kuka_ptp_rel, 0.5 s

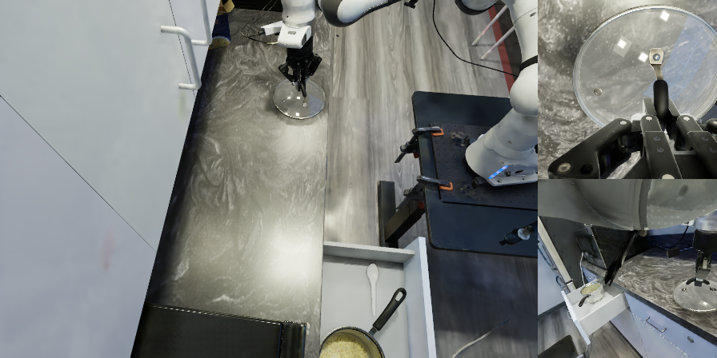R joints -71 70 81 -92 -56 95 -103, 617 -134 85, -11 23 -97, -89 -46 -1, 13. Camera 667 629 939, 3 -45 -89, -100 -7 1

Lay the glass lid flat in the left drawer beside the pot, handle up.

PTP_REL {A1 -0.17, A2 0.16, A3 0.29, A4 -0.11, A5 -0.19, A6 -0.19, A7 0.11}
GRIP(0.0)
